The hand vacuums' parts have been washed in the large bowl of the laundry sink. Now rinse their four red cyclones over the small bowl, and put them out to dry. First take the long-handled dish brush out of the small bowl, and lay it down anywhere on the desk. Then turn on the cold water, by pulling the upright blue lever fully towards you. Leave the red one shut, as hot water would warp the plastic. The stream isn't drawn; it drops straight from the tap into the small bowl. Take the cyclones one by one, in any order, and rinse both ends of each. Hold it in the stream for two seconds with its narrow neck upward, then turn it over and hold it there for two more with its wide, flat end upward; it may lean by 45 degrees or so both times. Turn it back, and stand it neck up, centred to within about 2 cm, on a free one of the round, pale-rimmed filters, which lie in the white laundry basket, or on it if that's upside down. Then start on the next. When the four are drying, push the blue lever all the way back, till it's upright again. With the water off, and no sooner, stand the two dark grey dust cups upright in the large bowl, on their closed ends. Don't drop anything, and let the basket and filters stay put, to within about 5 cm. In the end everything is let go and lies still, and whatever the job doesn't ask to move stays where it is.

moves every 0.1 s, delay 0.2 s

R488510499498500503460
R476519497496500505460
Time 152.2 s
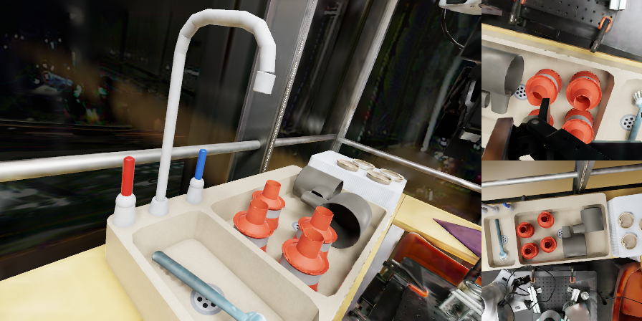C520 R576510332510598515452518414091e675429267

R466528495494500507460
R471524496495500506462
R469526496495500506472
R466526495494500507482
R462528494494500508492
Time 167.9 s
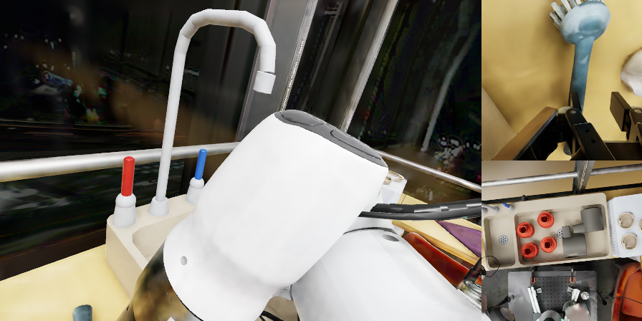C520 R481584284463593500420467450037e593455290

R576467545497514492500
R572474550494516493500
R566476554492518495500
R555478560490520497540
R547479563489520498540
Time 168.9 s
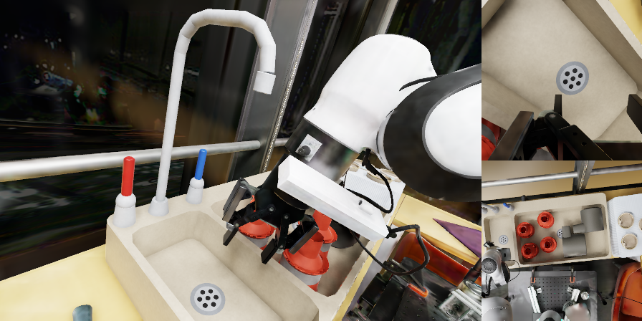C520 R516566332469595497405469505078e621433302

R504485566482521506500
R496485566480521506500
R490487567479521507500
R482488567478520507500
R477489567476520507500
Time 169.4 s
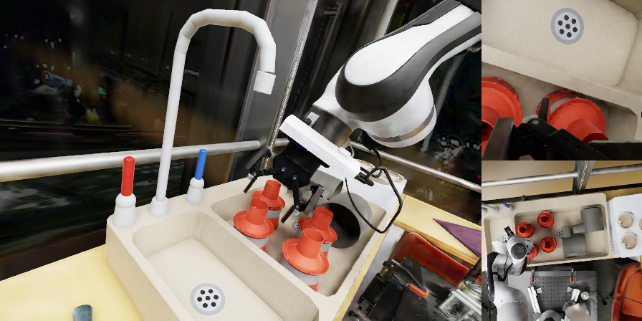C520 R523561359461592489415469543091e624434312

R466487559474517507500
R457485553472516507500
R443482536471510507500
R432479524470506507500
R424481511471502508500
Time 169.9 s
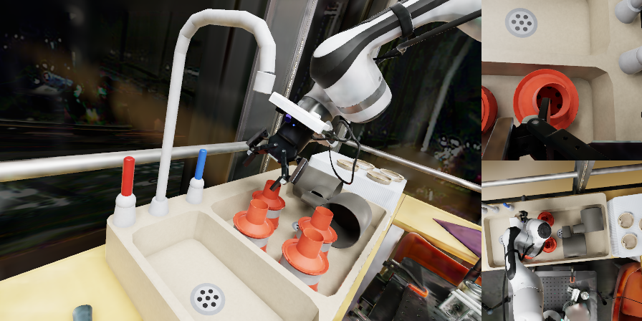C520 R518557379452584475429479567091e621441323

R420483503471500508500
R428494495477499507500
R437505491483499506500
R450513488489499505500
R458516485493499504500
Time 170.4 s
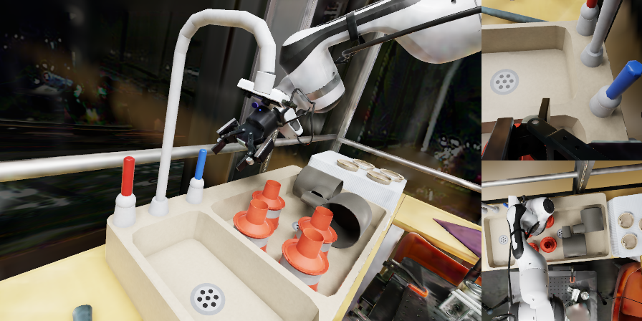C520 R496553380447571453432498574091e612456336

R470508489495499504500
R479499495497500504500
R485492502497501504500
R489489505498501504500
R491489505498501504500
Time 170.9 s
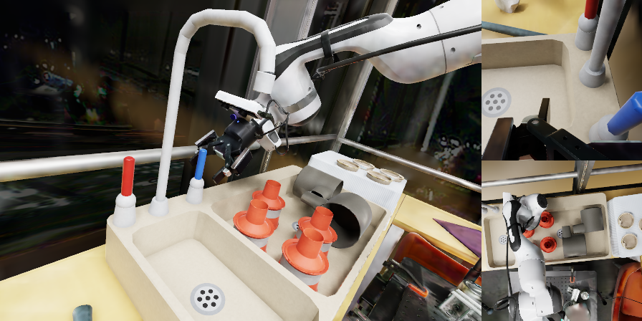C520 R486560375447567448431501572091e606466339

R492490504498501503500
R493492502498501503500
R496495501
R498498500
hold
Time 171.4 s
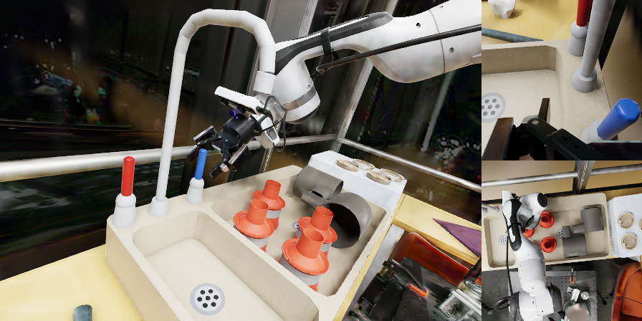C520 R484558376444565449432500573091e605467339

hold
R501500498
R501499498
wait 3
R507499494
R514499489
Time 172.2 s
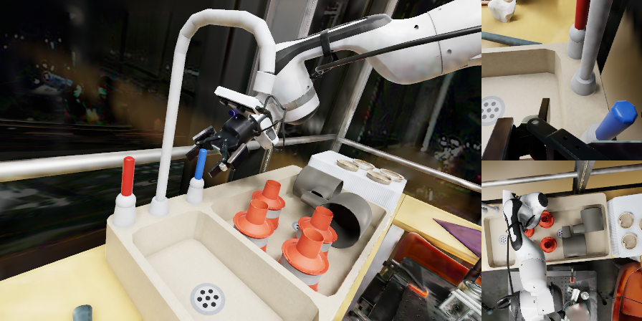C520 R484557376444564448432500573091e606467340

R520501483502499502500
R526501479505499505500
R529503479509500508500
R532505478512500509500
R533507478513500509500
R533509479512500508500
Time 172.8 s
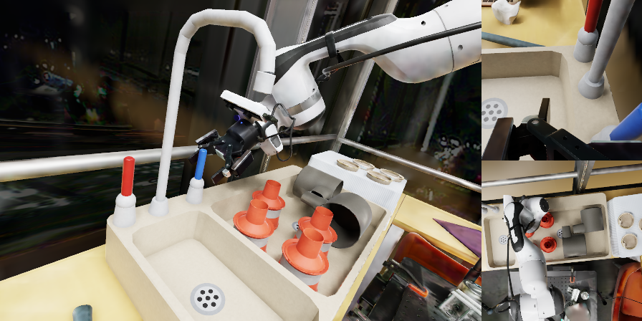C520 R486558372440561449432494573091e608463339

R533509479510499505500
R532510480509499504500
R530511481508499502500
R529512482507498502500
R528511483506498500500
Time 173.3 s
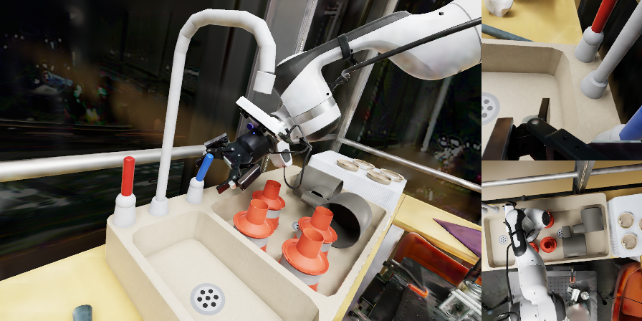C520 R490560369432558456435478573091e612456337

R527512484505498499500
R527514484506499499500
R527515483506499500500
R527515483505499499500
R527514484504498498500
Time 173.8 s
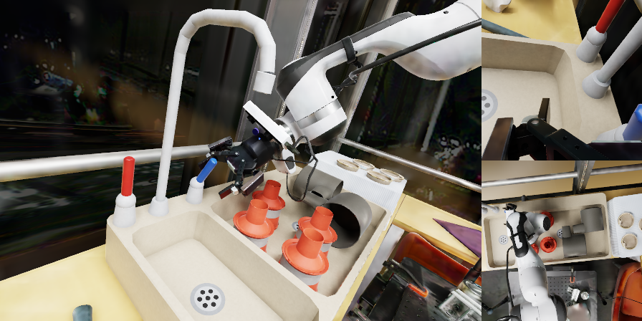C520 R491561368428557460437471572091e614455336

R525513485503498496500
R524512486503498496500
R523512487503498496500
R523512487503498496500
R523512487503498496500
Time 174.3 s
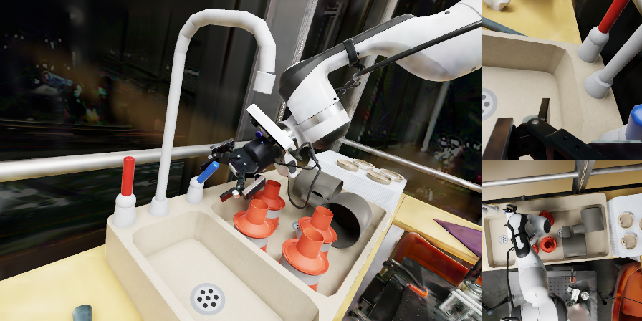C520 R492561367427556460437469571091e615454336

R522511488502499496500
R520512489501499496500
R518512490501499496500
R515511492500500496500
R512511494500500497500
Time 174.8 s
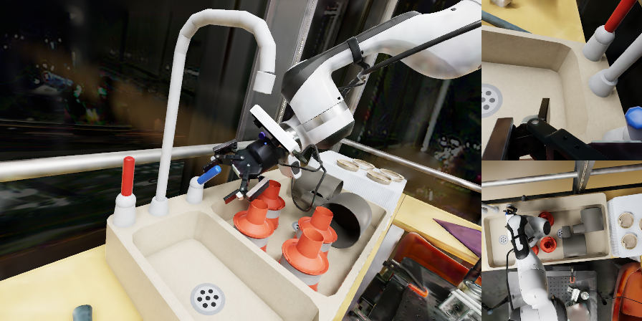C520 R495562366428557461436468570091e616452335

R509510496
R507509498
R506508499
R506508499
R506508499
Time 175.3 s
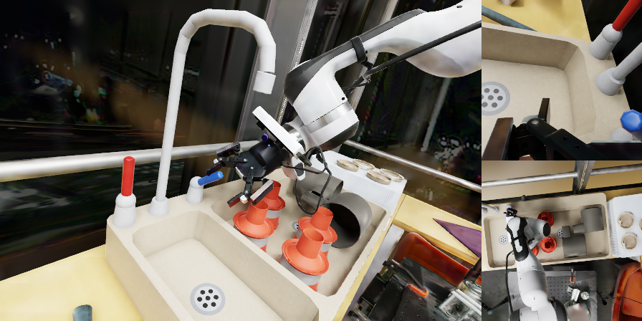C520 R496562364429559461435469570091e616451334

R505508499
R505509499
R505509499
R505509499
R505509499
R505509499
R502495506498500496500
R498482513496500494500
R512466522495500494500
R524451530494501496500
R533455531490501499500
R540465526487501499500
R543479520484501499500
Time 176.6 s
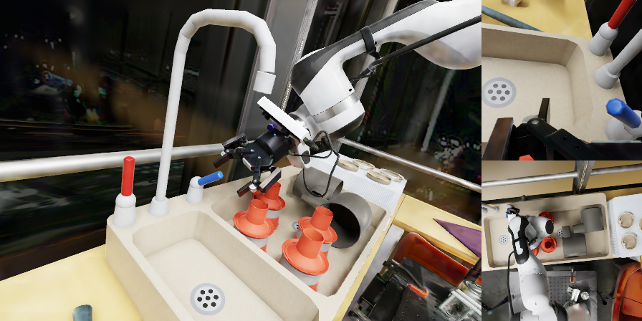C520 R502556369432560458434474570091e620448333

R542495513485500497500
R539504509486499496500
R535508507488498495500
R524505506491498496500
R516508507492499496500
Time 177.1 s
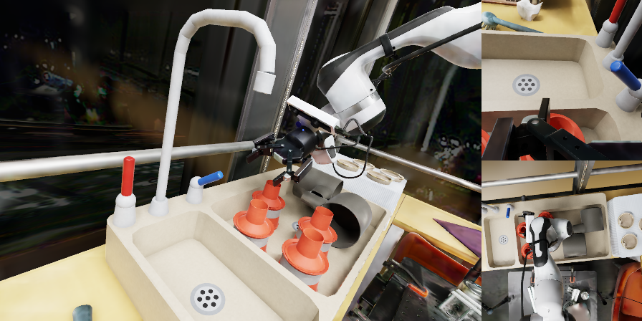C520 R520552375433554450434486574091e628445335

R510510507493499497500
R507512508493499498500
R505512509494499498500
R503510510494499498500
R501508510495499499500
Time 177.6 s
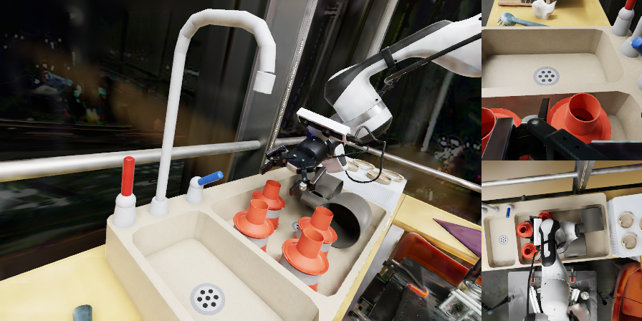C520 R530556375435552445433494574091e630446338

R498506511496499499500
R497505511496499499500
R497504512497499499500
R497504512497499500500
R495503512497499500500
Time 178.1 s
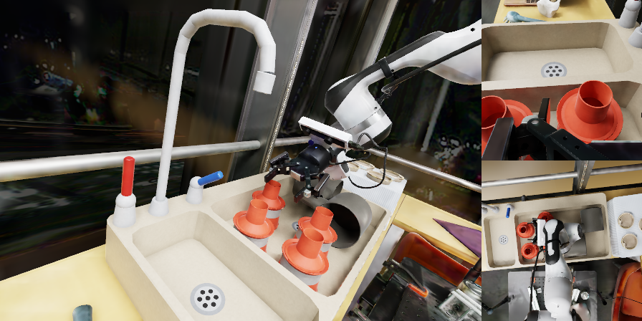C520 R534560375436551443433498574091e630447340

R494501512
R492500512
R491499512
R490498512
R490498512
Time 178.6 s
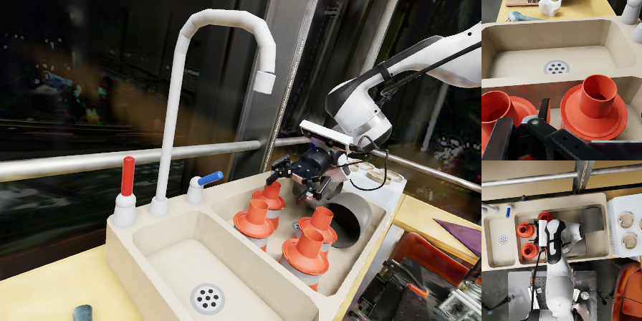C520 R535561375436550442433500574091e631448341

R490498512
R490498512
R491496511
R493496507
R496496504
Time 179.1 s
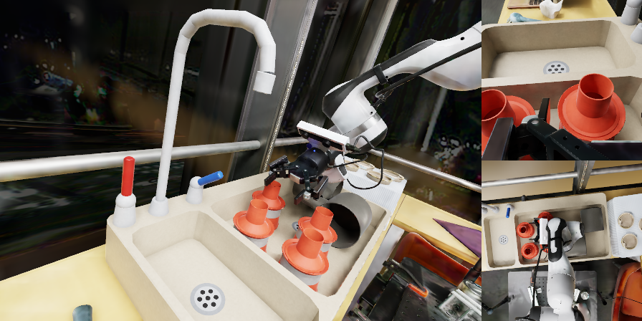C520 R534562377436549440432501573091e630450343

R499497501
R501499499
R502499498
R503500498
R502499498
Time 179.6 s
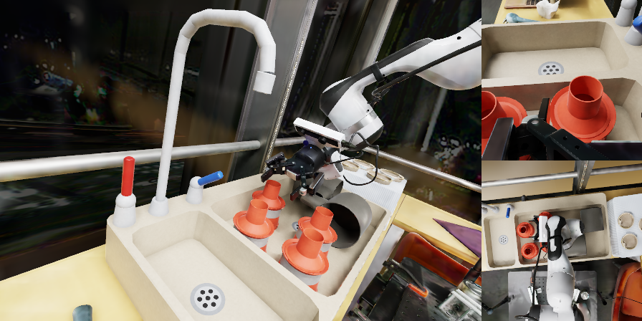C520 R532561378436549440432500573091e629451343

R502499498
R502499498
R502499498
R502499498
R502499498
R502499498
R501499499
R501498499
R501498500
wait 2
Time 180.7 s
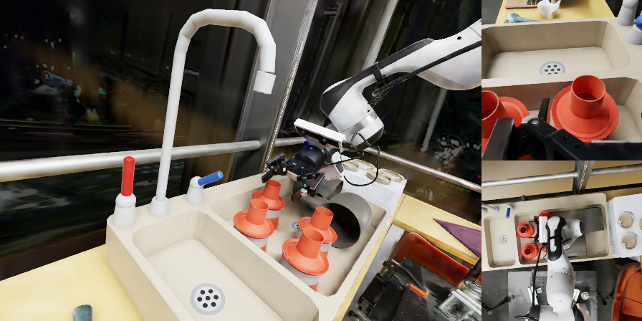C520 R533561378437549440432501573091e629451343

hold
hold
hold
R492510494500501500487
R486518489500501500487
